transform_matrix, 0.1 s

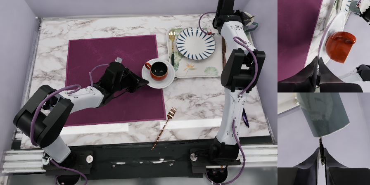R 593 -508 149, 39 -77 -50, 90 19 39, 10. L 324 -24 84, 52 -68 -52, 32 -41 85, 5. Camera -22 3 839, 36 0 -93, -2 -100 -1
right matrix: 0.205 0.899 0.386 0.593 0.605 0.193 -0.773 -0.508 -0.770 0.392 -0.504 0.149; gripper: 0.010
left matrix: 0.794 0.320 0.517 0.324 0.608 -0.408 -0.681 -0.024 -0.007 0.855 -0.519 0.084; gripper: 0.005

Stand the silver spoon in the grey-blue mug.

right matrix: 0.206 0.900 0.384 0.591 0.604 0.192 -0.773 -0.506 -0.769 0.392 -0.504 0.147; gripper: 0.000
left gripper: 0.000
